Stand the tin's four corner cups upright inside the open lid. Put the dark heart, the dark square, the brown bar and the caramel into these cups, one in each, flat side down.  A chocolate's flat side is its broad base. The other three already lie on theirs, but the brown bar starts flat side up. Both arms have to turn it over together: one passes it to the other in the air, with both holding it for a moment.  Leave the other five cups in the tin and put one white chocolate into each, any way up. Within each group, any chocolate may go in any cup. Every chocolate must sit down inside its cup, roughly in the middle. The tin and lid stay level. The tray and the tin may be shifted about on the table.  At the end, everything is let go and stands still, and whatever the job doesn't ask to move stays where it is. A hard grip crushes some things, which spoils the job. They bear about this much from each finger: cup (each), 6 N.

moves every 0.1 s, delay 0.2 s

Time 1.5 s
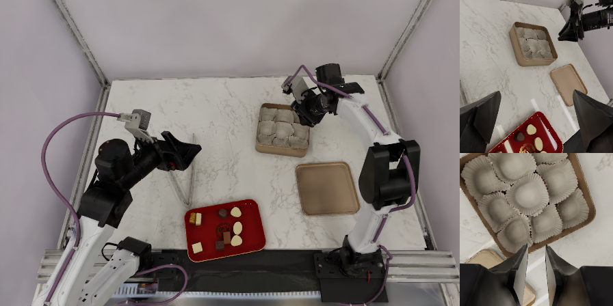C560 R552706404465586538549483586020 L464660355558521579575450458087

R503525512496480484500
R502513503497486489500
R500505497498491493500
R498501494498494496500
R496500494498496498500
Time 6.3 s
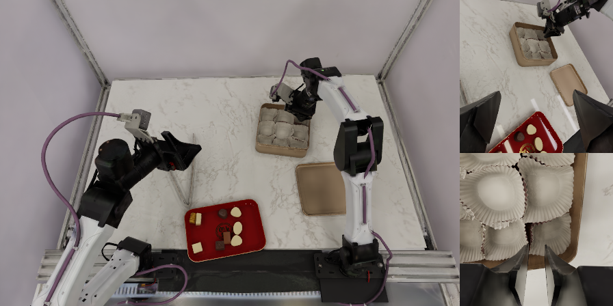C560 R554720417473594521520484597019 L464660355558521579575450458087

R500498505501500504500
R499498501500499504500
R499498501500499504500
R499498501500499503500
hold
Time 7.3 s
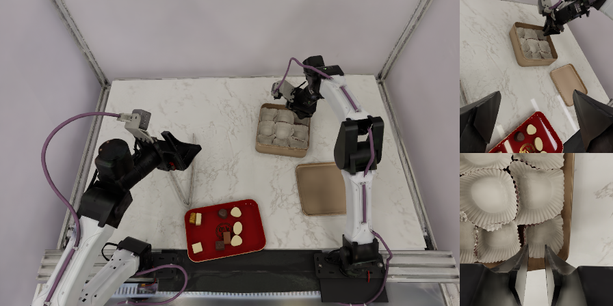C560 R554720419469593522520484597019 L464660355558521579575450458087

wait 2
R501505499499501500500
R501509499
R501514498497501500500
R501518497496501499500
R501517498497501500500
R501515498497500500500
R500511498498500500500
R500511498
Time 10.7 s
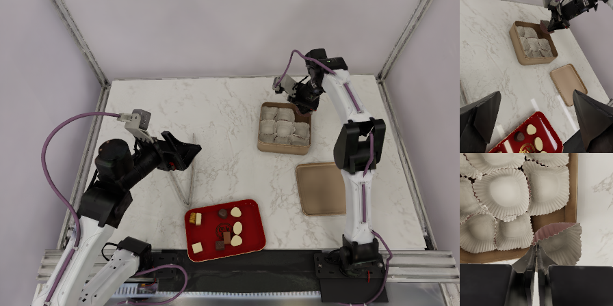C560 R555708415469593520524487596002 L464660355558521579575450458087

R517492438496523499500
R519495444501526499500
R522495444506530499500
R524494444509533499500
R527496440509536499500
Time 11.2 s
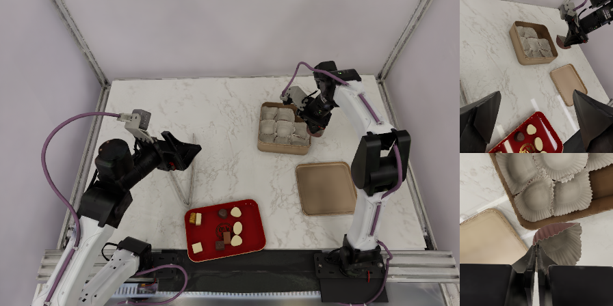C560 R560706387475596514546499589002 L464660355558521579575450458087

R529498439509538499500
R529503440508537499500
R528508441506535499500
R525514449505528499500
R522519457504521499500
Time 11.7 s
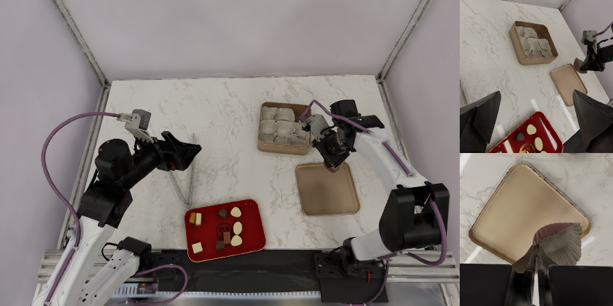C560 R569709357485595527577494564002 L464660355558521579575450458087

R517518471504514499500
R513515480503510499500
R508506494504507499500
R506500501504504498500
R504497505504503498500
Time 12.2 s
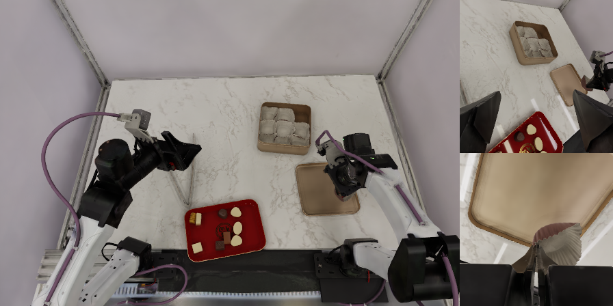C560 R575717342489595529587494550002 L464660355558521579575450458087

R504497504503503498500
R504497503503503498500
R504497503502502498500
R504498502502502498500
R502499502
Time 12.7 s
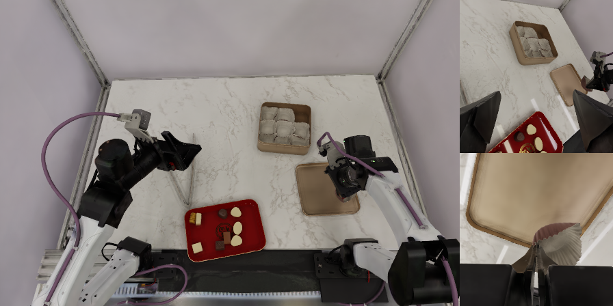C560 R575716342490594532587493548002 L464660355558521579575450458087

R502499501
hold
hold
hold
R500506499
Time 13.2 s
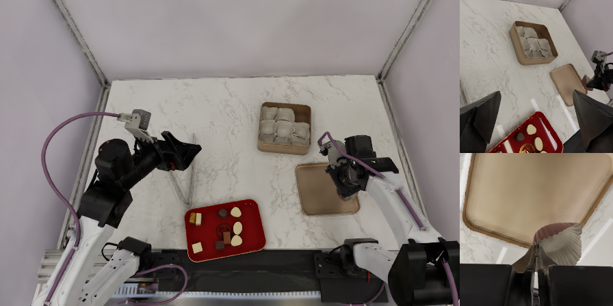C560 R576716343492594533588491547002 L464660355558521579575450458087

R500511499
R501516498
R501518499
R501519500
R500521501
R500520501
R500518502
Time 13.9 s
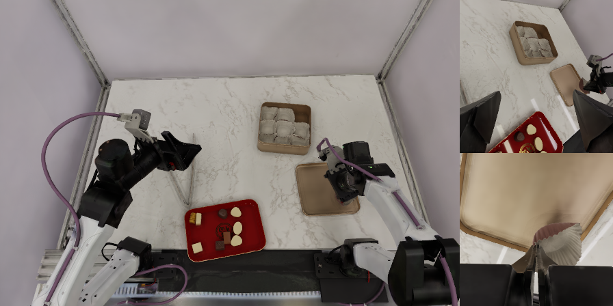C560 R576723341492595532588492547002 L464660355558521579575450458087

R500513503
R500509503
R500506503
R500504502
R500503501
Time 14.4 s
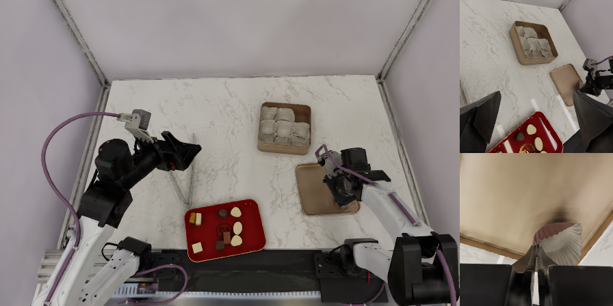C560 R576728341492594533588491546002 L464660355558521579575450458087

R500503500
R500503499498499500517
R500503499498499500517
R500503499499499500513
hold
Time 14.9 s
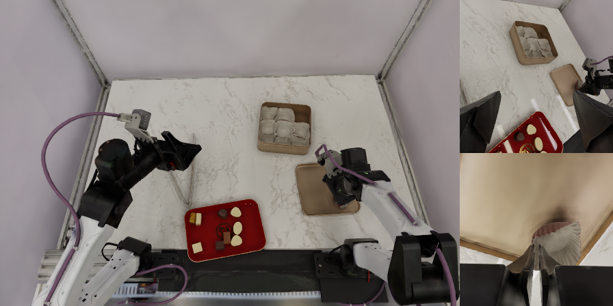C560 R576728341492594533588491546017 L464660355558521579575450458087

hold
hold
R500493501
R500487501
R500469504
R499451507
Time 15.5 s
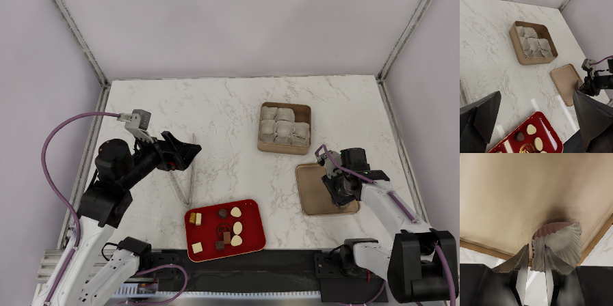C560 R576729341492594532588491546018 L464660355558521579575450458087

R493442525501496501500
R487445536499492501500
R479465551496487501500
R473480561495483502500
R468490567495480503500
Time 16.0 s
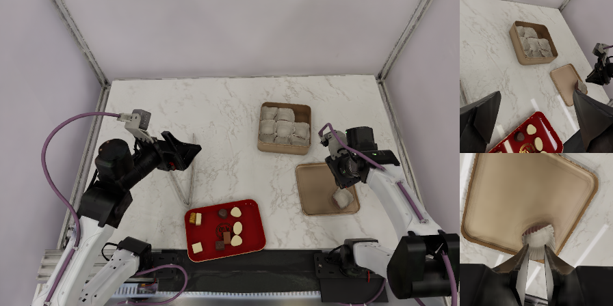C560 R575709355492592537587488548018 L464660355558521579575450458087

R467488570498479504500
R466481575501478504500
R465481575501478504500
R465491570499479504500
R466500564497480503500
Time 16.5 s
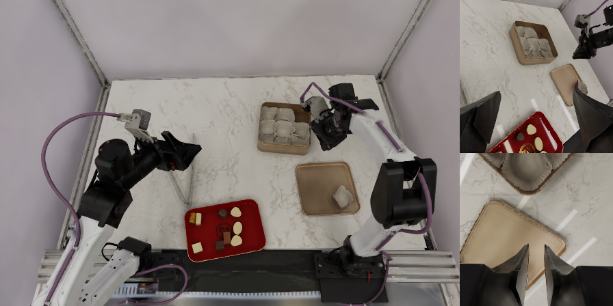C560 R566707386483593531575492566018 L464660355558521579575450458087

R469513549496484503500
R472522538496487503500
R477522520495490502500
R480516514497492502500
R483505507498494502500
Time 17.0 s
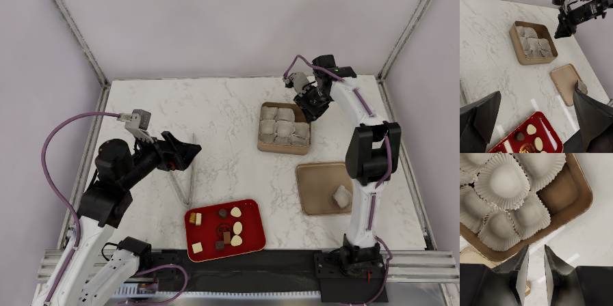C560 R559714410477594527564494577018 L464660355558521579575450458087

R485497501499495503500
R486494498499496503500
R487494496499497503500
R488495496499497502500
R488495496499497502500
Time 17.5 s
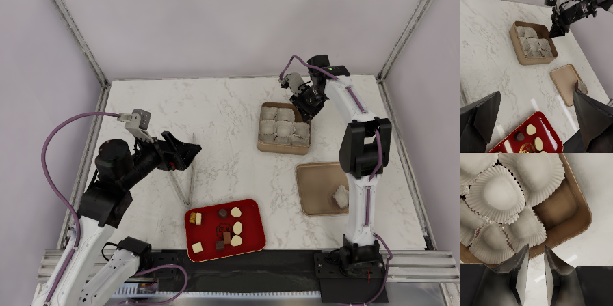C560 R558716413476594526562494578018 L464660355558521579575450458087

R489495497499497502500
R492497498
R496499499
R500502499
R501503499
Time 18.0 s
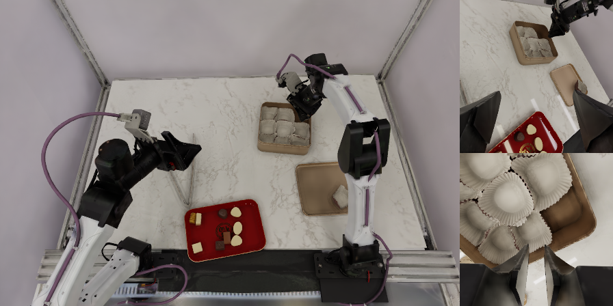C560 R554714412474593525560496580018 L464660355558521579575450458087

R501503500
hold
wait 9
R501508499499498499500
R502515498497495499500
R502521496496493498500
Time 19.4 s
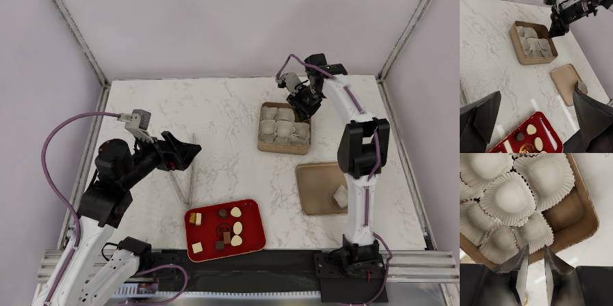C560 R554715412474593524559496580018 L464660355558521579575450458087

R502525495494491498500
R502526494493493499500
R501527493493496499500
R501527492492498499500
R501525492492499500500
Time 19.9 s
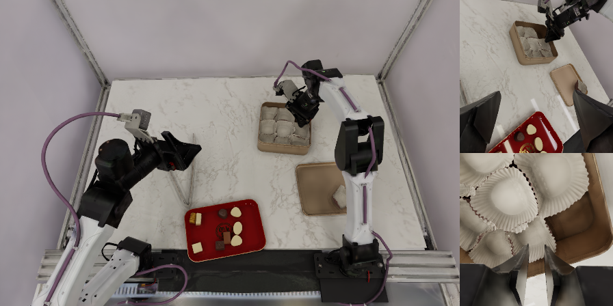C560 R555725411475595516553500585018 L464660355558521579575450458087

R501518493494499500500
R501509495496499500500
R502500501
R504496506499501500500
R504495510
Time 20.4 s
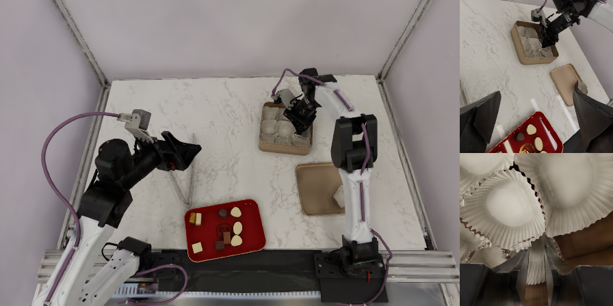C560 R555732410475596510552505585018 L464660355558521579575450458087

R505495510
R506495509
R507495508
R507496503
R507496497
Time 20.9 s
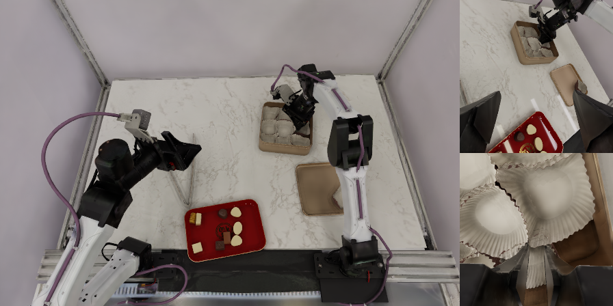C560 R554732416475596512552503585018 L464660355558521579575450458087

R507484493499500500500
R506471492501500501500
R505460491503500501500
R503449489504501501500
R500450483502501501500
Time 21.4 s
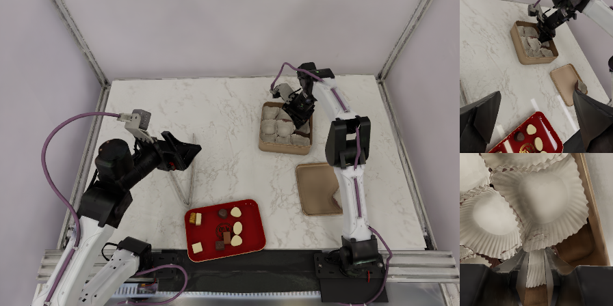C560 R554732416475596510551504586018 L464660355558521579575450458087

R497458479500501500500
R497472475496501500500
R496482478496501500500
R495486480497501500500
R494484481
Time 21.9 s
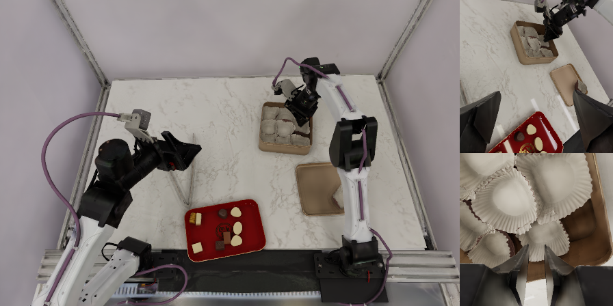C560 R555724412475596510551504586018 L464660355558521579575450458087

R494479484
R494475489504502500500
R493475493505502501500
R494478494505502500500
R495481493504502500500
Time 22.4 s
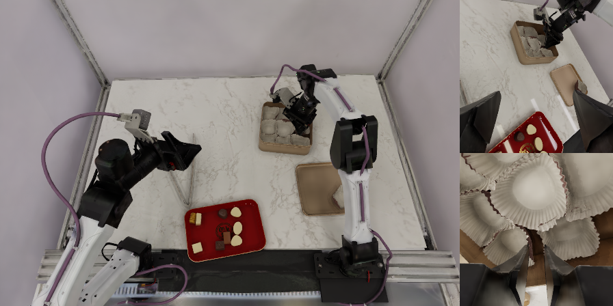C560 R553725405476597504550509586018 L464660355558521579575450458087

R497482495503502500500
R498480498504502500500
R499479500504502500500
R499479500504502500500
R499479499504502500500
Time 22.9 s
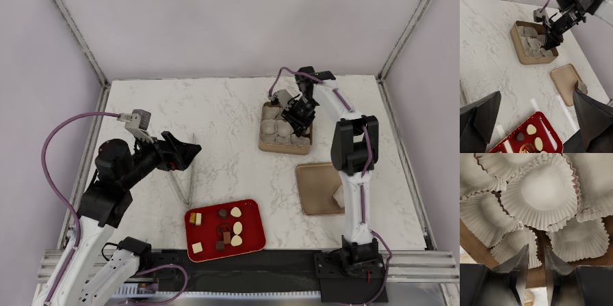C560 R552726403476597504550509586018 L464660355558521579575450458087

R499479499504502500500
R500481499503502500500
R500487500
R501496499
R501503499
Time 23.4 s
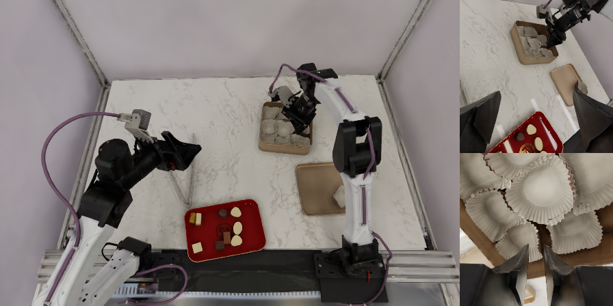C560 R552720404475596509551505586018 L464660355558521579575450458087

R501503500
R500503500
R500503500
R500503500
R500504500
R500504500
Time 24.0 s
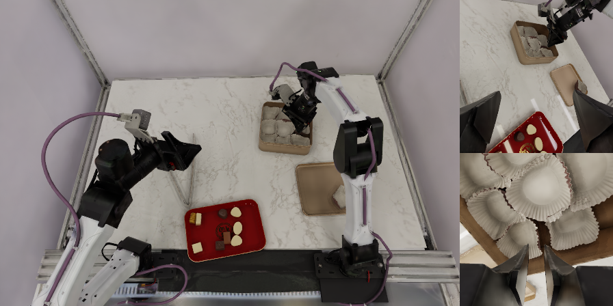C560 R552719404476597509552505585018 L464660355558521579575450458087

R500505499
R500505499
R500505499
R500505499
R500504499
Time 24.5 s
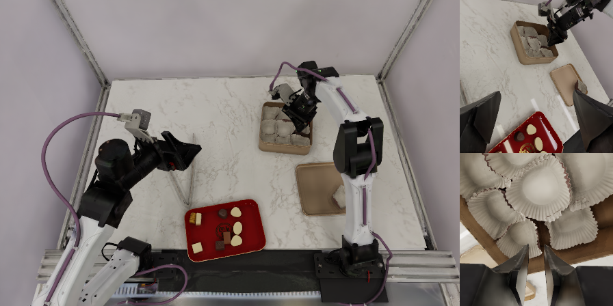C560 R552719404476597509552505585018 L464660355558521579575450458087

hold
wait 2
R502506498497499505500
R504512497494498510500
R504512497494498510500
R504509498496499508500
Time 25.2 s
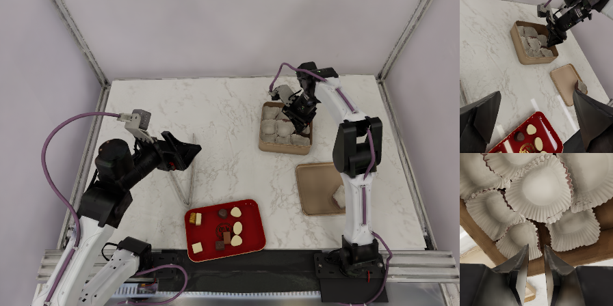C560 R551721403474596507551507586018 L464660355558521579575450458087

R504501500499499506500
R500496500500499505500
R500496500500499504500
R500501499499499504500
R501505499498500503500
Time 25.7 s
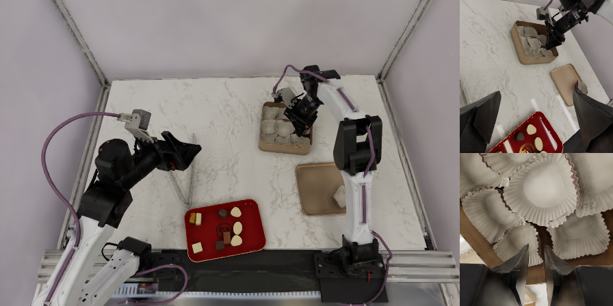C560 R553724403470595503551513585018 L464660355558521579575450458087

R501509498497500502500
R502509498
R503511498497500500500
R503512498497500500500
R503512497497500500500
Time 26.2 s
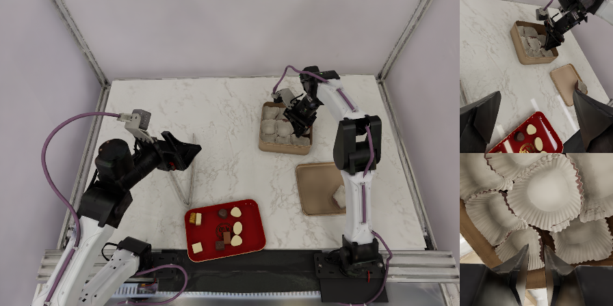C560 R552726402468595501550516585018 L464660355558521579575450458087

R503513497496500500500
R503512497497500500500
R503510498
R503506498
R503505499498501500487
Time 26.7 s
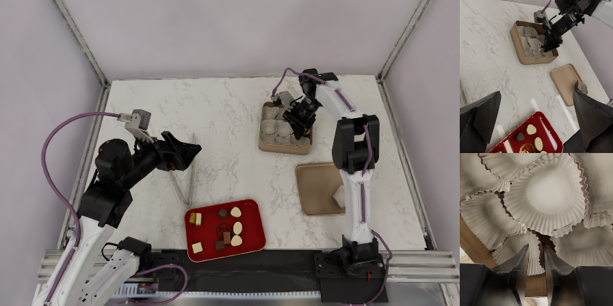C560 R552729402468595499549517585018 L464660355558521579575450458087

R502505499498501500487
R502505499498501500491
R502503499
R502503499
R502503499
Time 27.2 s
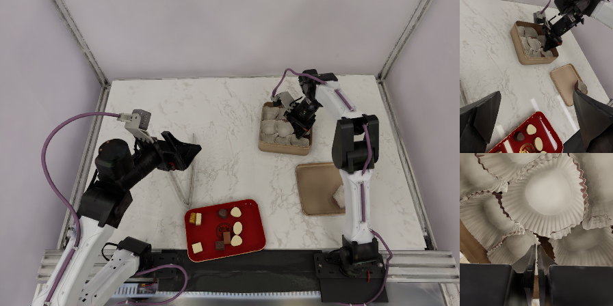C560 R552729402468595499549518585002 L464660355558521579575450458087

R502503499
R502503499
R502503499
R502503499
R502503499
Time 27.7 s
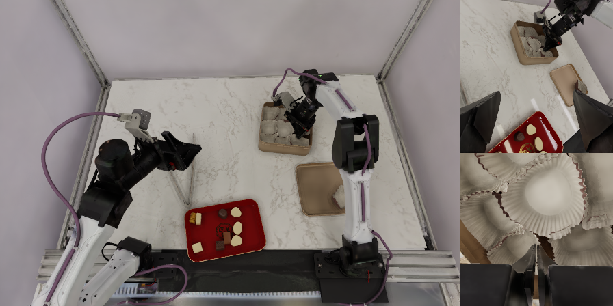C560 R552729402467595498550519585002 L464660355558521579575450458087

R502503499
R502503499
R502502499
R502502499
R502502499
R501502499
R501502499
R501502499
R501495501
R500488503
R500467505501500500500
R499447506504500500500
R499425501509501502500
R498410494513502504500
R500427473505507503500
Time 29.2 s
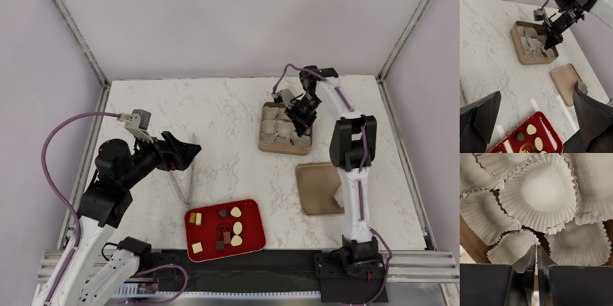C560 R553723404469595498550518585002 L464660355558521579575450458087

R503439460500513502500
R505457450499516502500
R506472448501518502500
R507480447506521502500
R506479451511524503500
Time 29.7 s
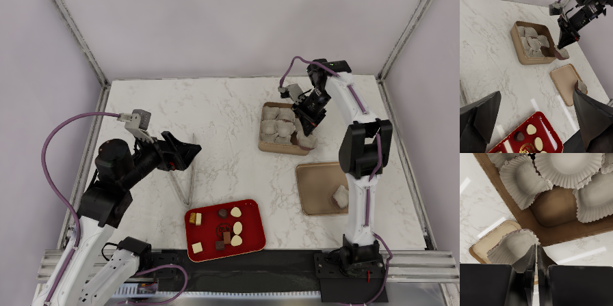C560 R556712387470595492560525576002 L464660355558521579575450458087

R506482450515525503500
R507487450516526503500
R506497457515522503500
R504504466514518503500
R501505483513513503500
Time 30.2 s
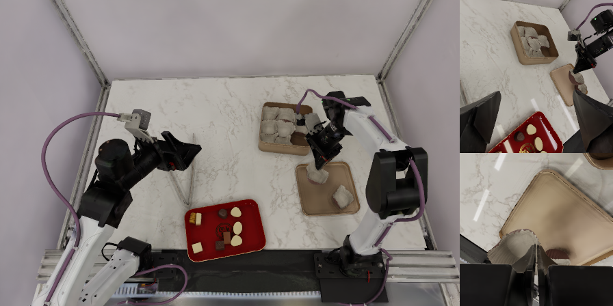C560 R562713356472596499579524556002 L464660355558521579575450458087

R499505492513509502500
R497496505513505502500
R496491512512503502500
R495487516512502503500
R495487514511501503500
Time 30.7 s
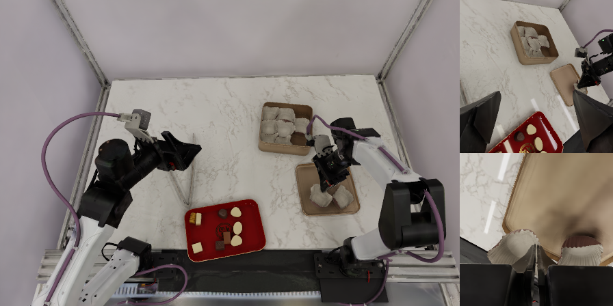C560 R564719346473596504585522548002 L464660355558521579575450458087

R495487512510501503500
R495487511509501503500
R495488509508500502500
R495492506505500502500
R496496504503500502500
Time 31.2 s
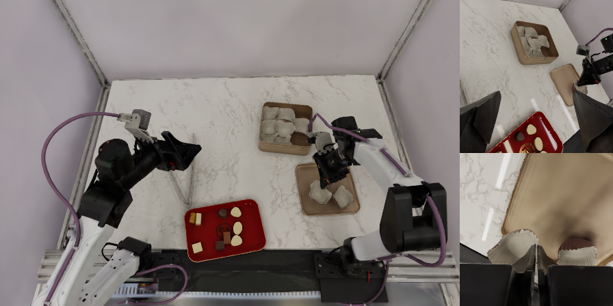C560 R563717349472595512586519548002 L464660355558521579575450458087

R497498502
R497499501
R498499500
hold
hold
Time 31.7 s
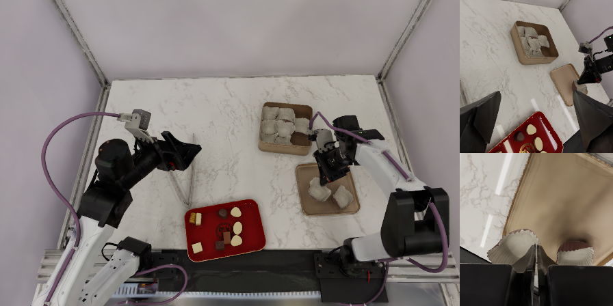C560 R563716350471595514586519548002 L464660355558521579575450458087

hold
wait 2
R500505499
R499511498
R499517497
R499521496
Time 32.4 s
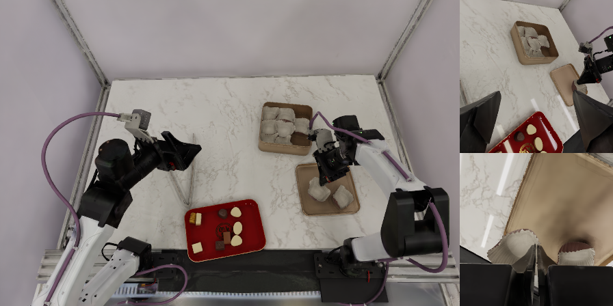C560 R563717350471594515586519548002 L464660355558521579575450458087

R499523497
R499525498
R499524498
R499523499
R499518500
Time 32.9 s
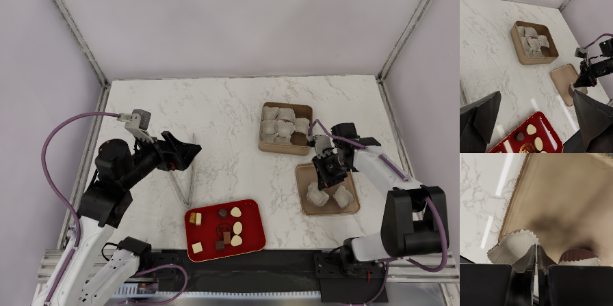C560 R563724348471594515586519548002 L464660355558521579575450458087

R499516500
R499512499
R499509498
R499508497497499499500
R499508496497499499500
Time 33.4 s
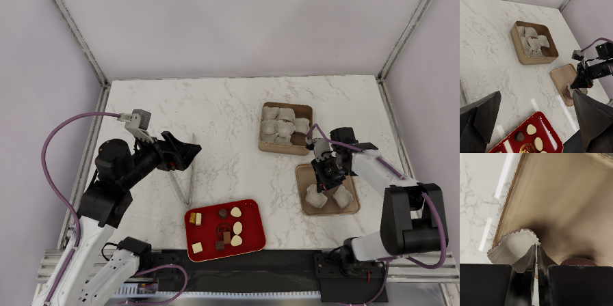C560 R563727349470594517586519548002 L464660355558521579575450458087

R499508496497499499517
R499508496497499499517
R499507496497499499513
R500505496
R500502498
